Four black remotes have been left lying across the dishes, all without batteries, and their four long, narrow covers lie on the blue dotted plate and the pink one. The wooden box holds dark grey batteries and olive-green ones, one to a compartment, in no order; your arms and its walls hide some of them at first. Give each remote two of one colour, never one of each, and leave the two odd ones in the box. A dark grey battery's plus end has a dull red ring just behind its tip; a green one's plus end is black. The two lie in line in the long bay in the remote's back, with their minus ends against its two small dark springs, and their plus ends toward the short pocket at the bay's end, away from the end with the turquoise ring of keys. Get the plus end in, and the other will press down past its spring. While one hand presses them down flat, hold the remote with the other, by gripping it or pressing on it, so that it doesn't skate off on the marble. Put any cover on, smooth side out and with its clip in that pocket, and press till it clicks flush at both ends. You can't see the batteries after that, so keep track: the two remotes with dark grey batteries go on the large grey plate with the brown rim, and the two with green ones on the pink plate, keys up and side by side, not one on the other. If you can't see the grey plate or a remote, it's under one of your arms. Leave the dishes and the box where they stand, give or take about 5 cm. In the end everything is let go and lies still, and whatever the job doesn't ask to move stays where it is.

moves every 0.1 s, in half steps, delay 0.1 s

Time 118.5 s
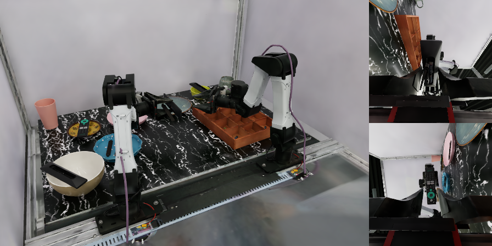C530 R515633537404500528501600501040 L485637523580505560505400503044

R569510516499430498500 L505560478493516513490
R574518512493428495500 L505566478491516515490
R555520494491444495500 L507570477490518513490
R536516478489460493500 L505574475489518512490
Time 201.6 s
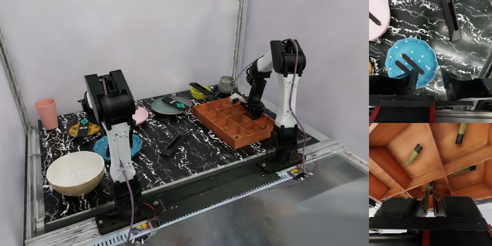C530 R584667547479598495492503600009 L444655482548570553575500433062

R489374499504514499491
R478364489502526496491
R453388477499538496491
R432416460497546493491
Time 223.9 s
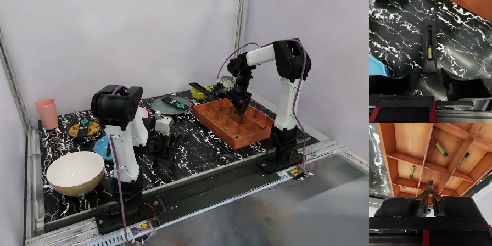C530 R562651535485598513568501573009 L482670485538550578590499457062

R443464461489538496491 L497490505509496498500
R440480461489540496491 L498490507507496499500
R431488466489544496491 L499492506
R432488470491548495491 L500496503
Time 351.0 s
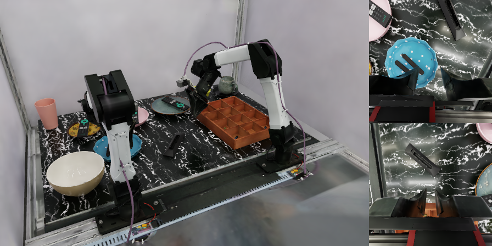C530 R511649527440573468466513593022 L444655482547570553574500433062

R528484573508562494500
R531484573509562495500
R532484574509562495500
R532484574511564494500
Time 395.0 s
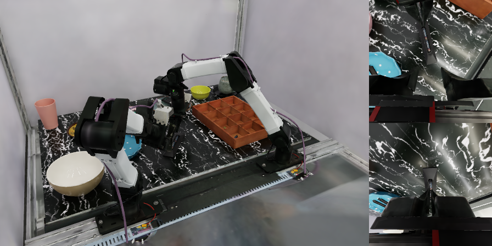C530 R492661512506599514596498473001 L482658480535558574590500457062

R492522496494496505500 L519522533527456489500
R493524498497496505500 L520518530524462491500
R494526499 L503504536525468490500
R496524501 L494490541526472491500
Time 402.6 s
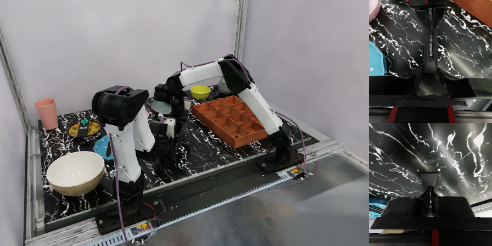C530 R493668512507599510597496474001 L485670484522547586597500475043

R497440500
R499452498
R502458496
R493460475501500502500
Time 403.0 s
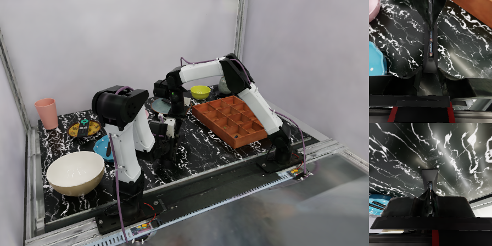C530 R493665512508599510597495474001 L485670484522547586597500475043

R482462453502502506500
R474462439505504509500
R469460430506502511500
R474460439506504511500
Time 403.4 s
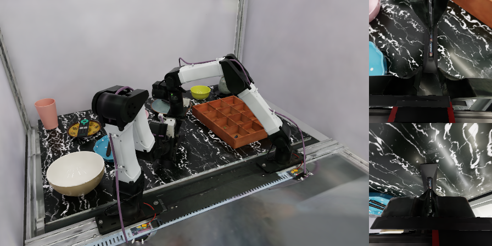C530 R490665504509599510597494475001 L485670484522547586597500475043

R481456467506506511500
R486454489507506512500
R492468499506506511500
R492478499506504511500
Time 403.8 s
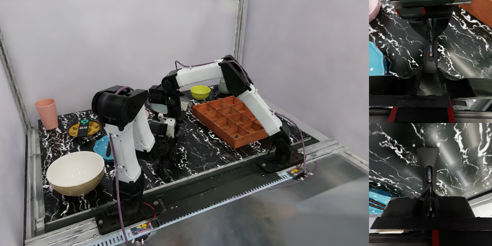C530 R489665501509599510596494474001 L485670484522547586597500475043

R492478499506504511500
R490480500506502511500
R486476501506502513500
R486480501506502513500
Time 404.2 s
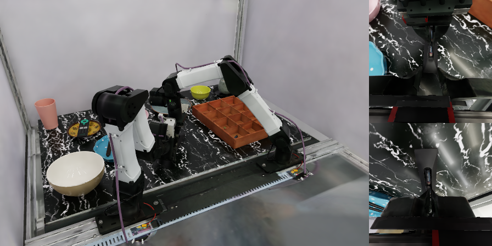C530 R490668501509599510596494473001 L485670484522547586597500475043

R487482500506502511500
R487488500506502511500
R488492502505502509500
R490492500505502509500
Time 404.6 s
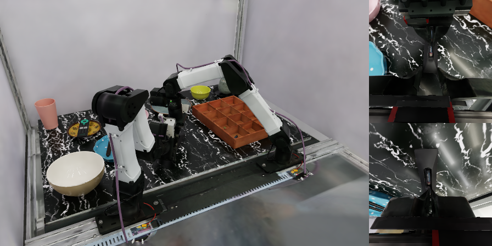C530 R490668501507599510596496473001 L485670484522547586597500475043

R490492500505502506500
R490492500505502506500
R488492502505502506500
R488492502505502506500
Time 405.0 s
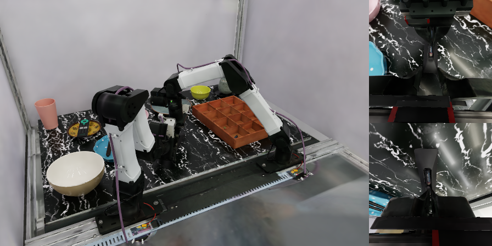C530 R490668501507599510596496473001 L485670484522547586597500475043

R488492502505502506500
R488492502505502506500
R488492502504502505500
R490492500504500505500
R490492500
R490492500
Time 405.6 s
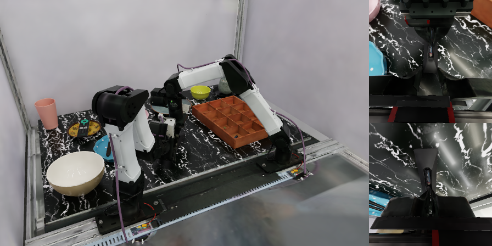C530 R490668501506599512596497473001 L485670484522547586597500475043

R491492502
R498492501
R509494498
R513494497
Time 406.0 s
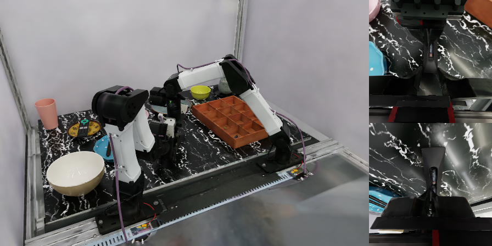C530 R487668501502599513596501472001 L485670484522547586597500475043

R513494497
R517492496
R521490494
R516490495
R515492496
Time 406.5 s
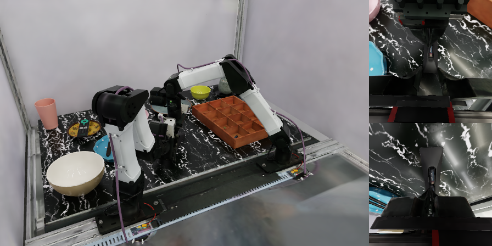C530 R488667501504599513596500472001 L485670484522547586597500475043

R509494498
R509498498
R509500498
R509500498
R509498498
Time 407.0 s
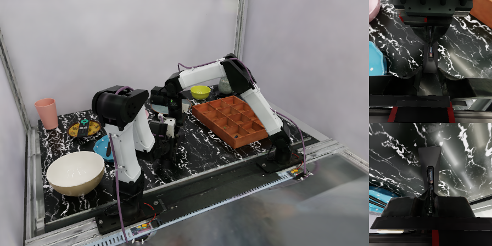C530 R489667501504599513596500472001 L485670484522547586597500475043

R506498498
R503496500
hold
hold
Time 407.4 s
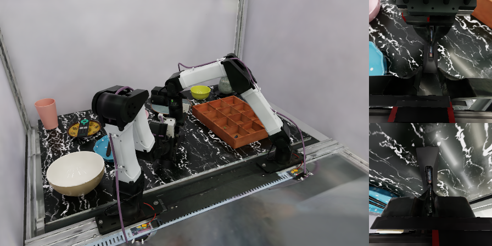C530 R490667500504599513596499473001 L485670484522547586597500475043

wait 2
R496502501500498500500
R493500501
R493500501
R493500501
R491500502
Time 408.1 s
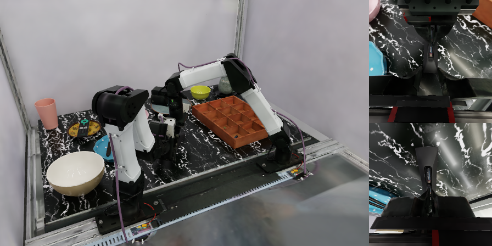C530 R490667500505599512596499473001 L485670484522547586597500475043

R490500503
R490500503
R491502502
R494506502
R497508500
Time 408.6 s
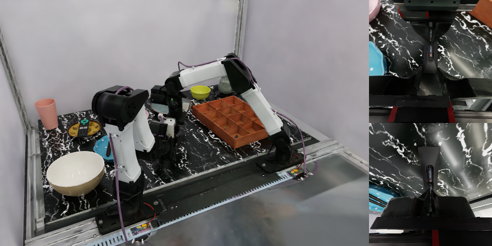C530 R489666501503599513596500474001 L485670484522547586597500475043

R498508501
R500510500
R502512499
R502510499
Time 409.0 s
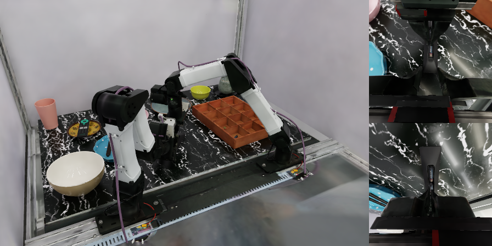C530 R489666501503599513596500474001 L485670484522547586597500475043

R502508499
hold
hold
hold
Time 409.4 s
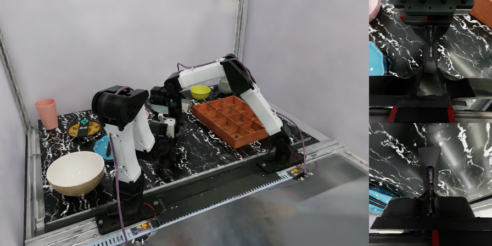C530 R489667501504599512596499474001 L485670484522547586597500475043

R502504499
R502510499499500498500
R502516496497498497500
R504522492498498494500
R504522492498498494500
R502518493
R507524492498498494500
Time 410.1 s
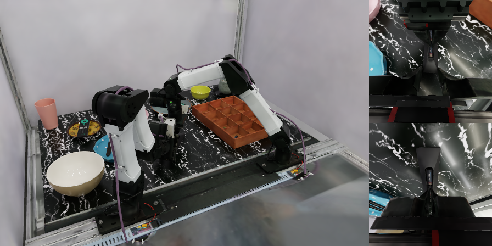C530 R489669500506599512596497474001 L485670484522547586597500475043

R512536490497498490500
R520550489496498485500
R524560488493498482500
R526560487493498482500
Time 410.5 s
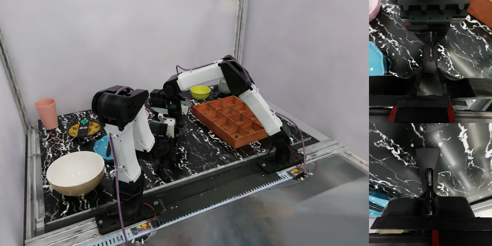C530 R489670500507599512596496474001 L485670484522547586597500475043

R526558487495498484500
R527558489495500484500
R517538489497500490500
R507516492499500496500
R507516492
R507518492
R507518492
R507518492
R507518492
R507518492
R508518494
R508518494
R508518494
R508516494
R508516494
R508516494
R508516494
R505508496499500498500
R502500499
R500486500
R497472500
R496444501 L500500500500500500519
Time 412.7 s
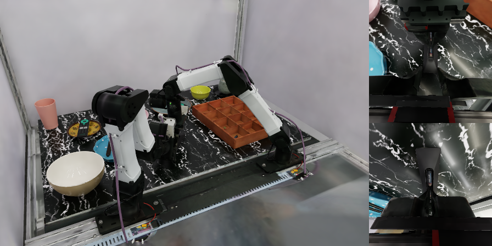C530 R489670500508599511596495474001 L485670484522547586597500475044

R494416502 L500500500500500500519
R495402509501498514538 L500500500500500500517
R500396518503496529538
R507410525503492542527
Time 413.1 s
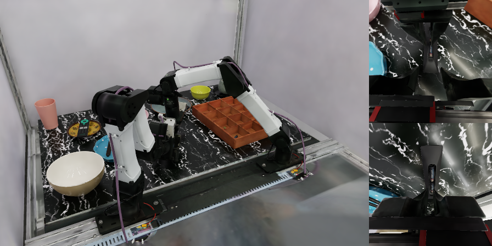C530 R489665500509599511597494475038 L485670484522547586597500475061

R501406533503490557500
R483402545504488572500
R469408551506486577500
R459414548509484581500 L501486502
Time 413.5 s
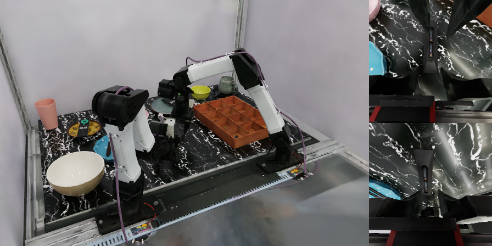C530 R494660504488599509597514479039 L485670484522547586597500475061

R457418545509484581500 L501472504
R456414544510482582500 L502444506
R455406547511482584500 L504418512
R455402547513482582500 L481412515493496501500
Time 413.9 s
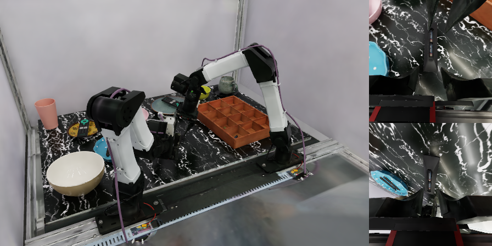C530 R495659507466594507592535482039 L485664484522545586597500475061

R457398545514482581500 L456424510480492504500
R458402537513484570500 L449464498471492506500
R461402534514484568500 L437500489459492507469
R465400533516486567500 L429524483455494508469
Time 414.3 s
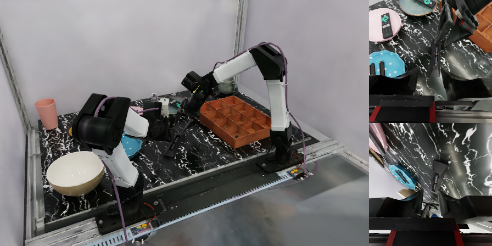C530 R493656511445583506582555485039 L478651488517548586598498481053

R471402531516486564500 L425524486457494507478
R474398534516486564500 L422516493458494506500
R472394535517486569500 L425514494457496504500
R475396533517486566500 L431512494461498503500
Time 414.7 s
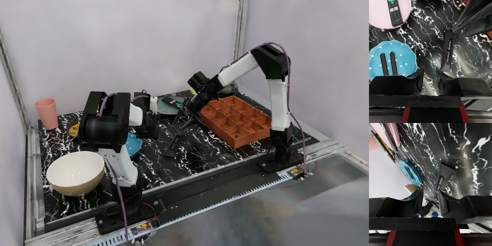C530 R492655515429571503570570487039 L463653489508565575600497492031

R480394532517486566500 L425510494461496503500
R478388533520484569500 L426512491460496502500
R480390532520484566500 L430510493460498502500
R484396531519486565500 L425508494460496502500
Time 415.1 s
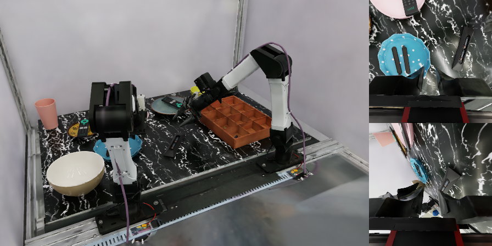C530 R492651518418557502556582490039 L451653490503576565600498498031

R486402530516486564500 L424506492460496502500
R489412527515486560500 L428506491462496500500
R493418526514486558500 L427506490462494500500
R496416524515486557500 L433506487463496499500
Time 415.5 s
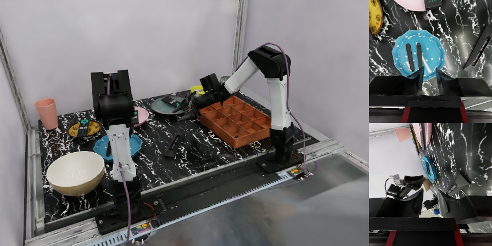C530 R490647521408540501540591492039 L439654492498585553600499505031

R496412521517486556500 L436506485464496501500
R498416517516488549500 L451506483470496501500
R501418514517488546500 L461512480473498501500
R504422512517488543500 L471518480474498500500
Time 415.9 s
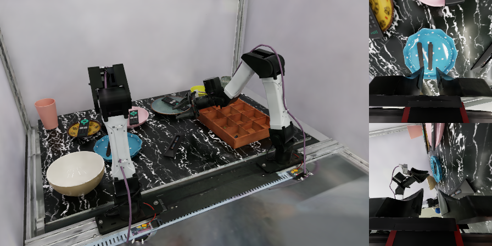C530 R489644524403525498525597493039 L430654493497591542600500508031

R507426512516490539500 L472520484477498500500
R509432511516492533500 L473518486480498501500
R509434508517492530500 L477514488483498501500
R509436508517492530500 L478510489486498501500
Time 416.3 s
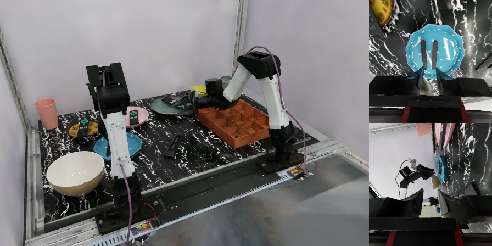C530 R489641525401515496515599494039 L427658492496594535599501510031

R510442510516494529500 L478510492486498501500
R510442510514494527500 L478510492486498501500
R510440510516494526500 L480508491487498500500
R511440507518494522500 L486504489490500500500
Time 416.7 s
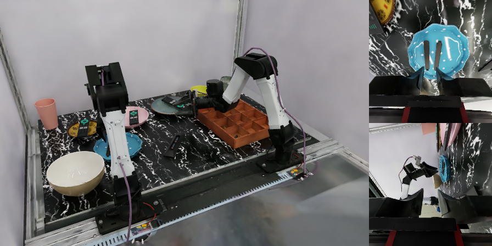C530 R489641526401509495509599494039 L424659493495595531599501512031

R511444507518496519500 L491502489492500499500
R511446507517496517500 L494500489493500501500
R509446508515498516500 L495498491493500501500
R508452507514498514500 L495500491493500501500
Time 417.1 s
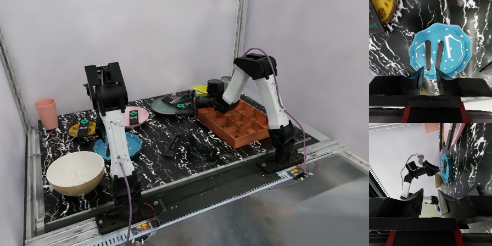C530 R490639526400506494506600496039 L424660492495595530599502512031

R504458505512498511500 L495500491493502501500
R500464500510498510500 L497500493494502499500
R498470501508498507500 L498500494
R497474503507500505500 L498500494
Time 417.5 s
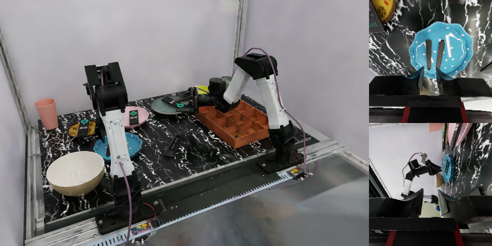C530 R491636526400502493502600499039 L423659492495596528599502512031

R498484504
R498494504
R498504504
R498506504
